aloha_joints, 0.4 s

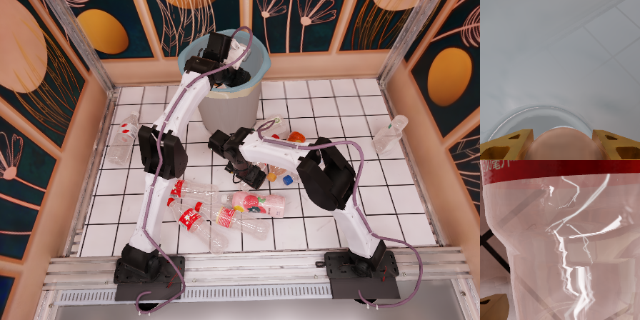R joints 53 130 100 -61 9 88, 289 16 26, 12 -10 -99, -60 -80 1, 71. L joints -23 144 148 -48 10 8, 582 25 193, 58 -43 -69, -59 -80 1, 35. Camera -107 26 855, 49 1 -87, -2 -100 -2
[-0.398, 2.514, 2.584, -0.835, 0.178, 0.148, 0.35, 0.923, 2.261, 1.752, -1.062, 0.157, 1.535, 0.73]

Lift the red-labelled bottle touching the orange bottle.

[-0.398, 2.517, 2.604, -0.839, 0.179, 0.147, 0.58, 0.921, 2.245, 1.760, -1.089, 0.162, 1.537, 0.47]
